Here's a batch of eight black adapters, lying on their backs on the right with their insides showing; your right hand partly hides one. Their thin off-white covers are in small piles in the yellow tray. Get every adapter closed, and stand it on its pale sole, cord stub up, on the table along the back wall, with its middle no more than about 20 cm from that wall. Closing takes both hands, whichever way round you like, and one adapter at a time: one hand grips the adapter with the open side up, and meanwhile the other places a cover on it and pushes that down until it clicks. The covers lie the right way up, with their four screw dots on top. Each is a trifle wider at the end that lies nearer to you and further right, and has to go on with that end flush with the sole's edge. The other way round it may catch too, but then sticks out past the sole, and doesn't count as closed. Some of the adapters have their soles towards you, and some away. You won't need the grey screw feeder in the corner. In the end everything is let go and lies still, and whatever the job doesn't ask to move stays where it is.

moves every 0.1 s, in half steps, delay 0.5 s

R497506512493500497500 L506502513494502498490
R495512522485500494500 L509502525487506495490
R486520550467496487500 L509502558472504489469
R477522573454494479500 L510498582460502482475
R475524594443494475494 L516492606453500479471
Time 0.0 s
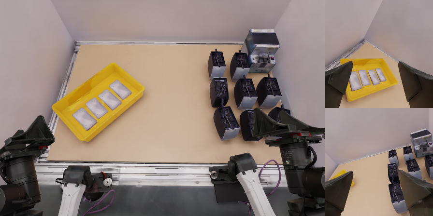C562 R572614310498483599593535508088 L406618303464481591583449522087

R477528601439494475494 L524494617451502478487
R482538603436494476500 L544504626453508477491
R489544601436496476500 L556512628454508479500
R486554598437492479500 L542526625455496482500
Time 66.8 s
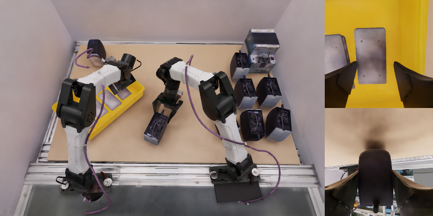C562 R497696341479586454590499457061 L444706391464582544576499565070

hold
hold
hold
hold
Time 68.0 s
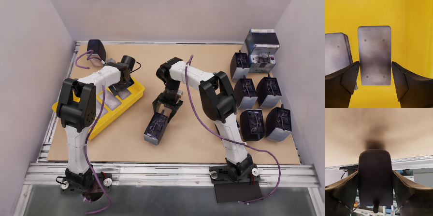C562 R497696341479586454590499457061 L443707390463583542576501566061

L499478502504500500490
L496448499508500501490
L491420494509498504490
L491378490511500511490
L492338488513502516490
L515318478518516514490
L534322458518528509490
L558358409511546504490
L573392378504560501490
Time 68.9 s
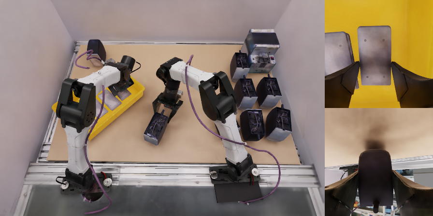C562 R497696341479586454590499457061 L442706388462583540575503566060

L571428350495566502490
L574442344491568501490
L577452348494570500490
L575458347494570500490
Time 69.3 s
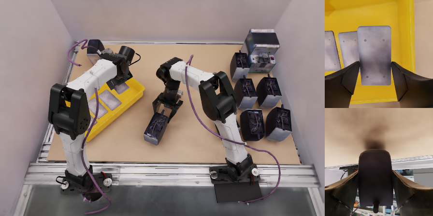C562 R497696341479586454590499457061 L444686386462579548579501561060

L577468348498570499490
L577476348501568498490
L575486345503568499490
L575492345504568500490
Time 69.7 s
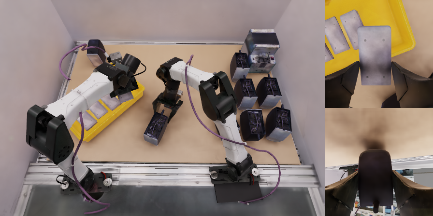C562 R497696341479586454590499457061 L457673362479579557595502532060

L570494353505564498490
L566496363505560498490
L546496396505546498490
L532496427504532500490
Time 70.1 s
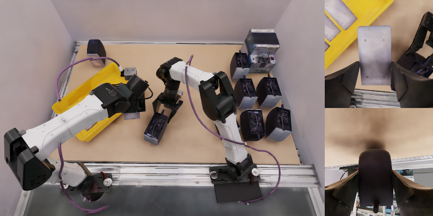C562 R497696341479586454590499457061 L469669338501579561600501498060

L510496463504516500490
L499496487504506500490
L494496498
L494494500
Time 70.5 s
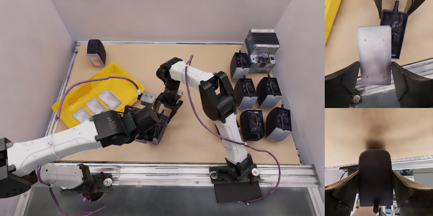C562 R497696341479586454590499457061 L482669316522579557593500464060

L494494500
L494494500
L496496500
L498496499
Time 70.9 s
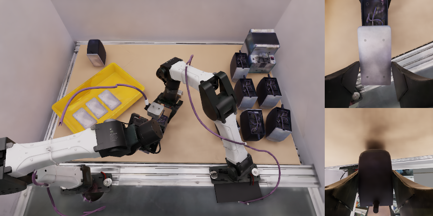C562 R497696341479586454590499457061 L484669311526579556591500458060

hold
hold
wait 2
L513500510501504496490
L524500520500506494490
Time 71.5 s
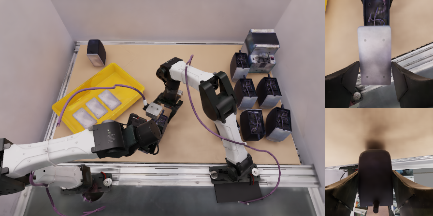C562 R497696341479586454590499457061 L483668311526578557591501458060

L539504548503508493490
L550508570501510492490
L551522581500508496490
L554528580499508497490
L549524561498508495490
L542518545498508495490
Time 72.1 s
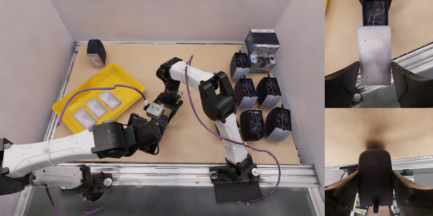C562 R497696341479586454590499457061 L484668312527577558590501457060

L534508529499508493490
L527506519498506495490
L523502513498506495490
L520502510496504494490
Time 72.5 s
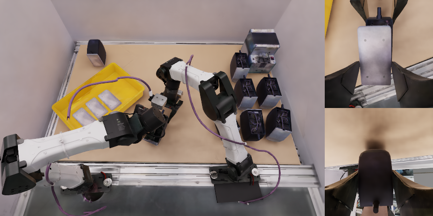C562 R497696341479586454590499457061 L487673324525577559591503458060

L519502507496504494490
L517500507496504494490
L517502507495504496490
L517502507495504496490
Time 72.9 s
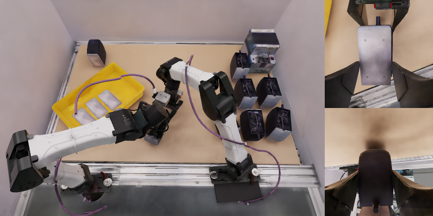C562 R497696341479586454590499457061 L489675328525577559590503457060

L515500506497504497490
L514494503
L512488503
L509488504
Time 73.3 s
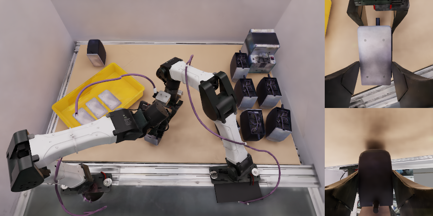C562 R497696341479586454590499457061 L489675328526577558590503457060

L505490504
L501496503
hold
hold
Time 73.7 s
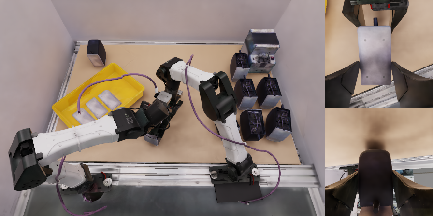C562 R497696341479586454590499457061 L490677328527578556589501455060

hold
L497502501
L497504501500498500490
L497508501
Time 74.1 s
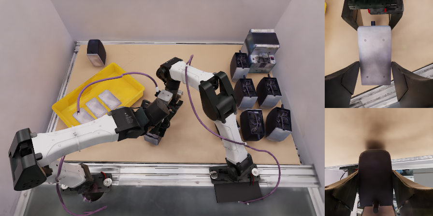C562 R497696341479586454590499457061 L491675329529577557589500455060

L496514500502496501490
L494516500
L492520499499496504490
L488522497498496506490
L487522495498496506490
L487522495498496506490
L486520497500496506490
L486520497500496506490
L488516497
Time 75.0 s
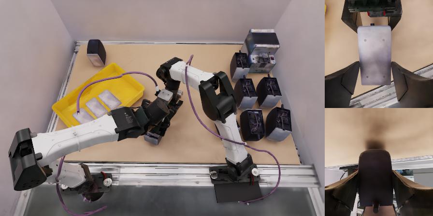C562 R497696341479586454590499457061 L492675329529576557589500455060

L494508498
hold
hold
hold
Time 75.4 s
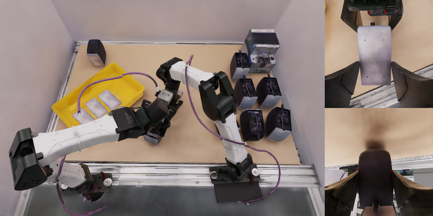C562 R497696341479586454590499457061 L492676329528577557589500455060

hold
hold
L501502498498502499490
L501502496
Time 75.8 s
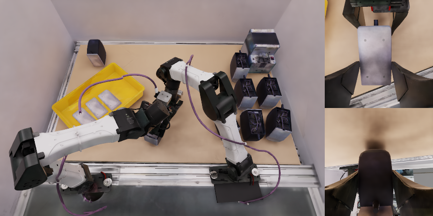C562 R497696341479586454590500457061 L490678329526577558590502457060

L504502495496504499490
L505500493497504497490
L505500493
L505500493497504497490
L507498494497504497490
L507498494497504497490
L507498494497504497490
L507498494497504497490
L506498496
L505496498
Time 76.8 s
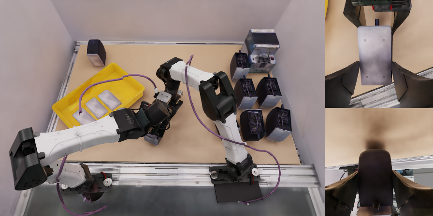C562 R497696341479586454590500457061 L490678329525578558590502457060

L503496499
L503496499
L502496501
L501496503
L499496502
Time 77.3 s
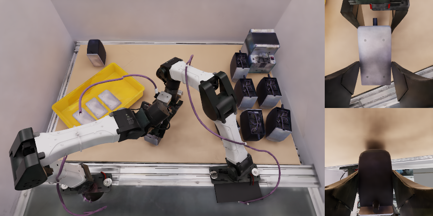C562 R497696341479586454590500457061 L491678328527578556590501456060

L499496502
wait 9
L500500500
L502502501
L501506503502500501490
L499510504
L499512504504500501490
L497516503
L492518499501500507490
